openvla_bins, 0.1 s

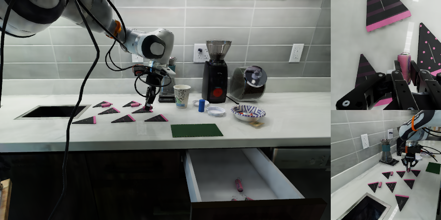R -87 -15 852, -27 91 31, -19 -37 91, 19. Camera 351, 0 -93 -38

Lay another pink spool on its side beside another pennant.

128 130 129 127 128 128 0
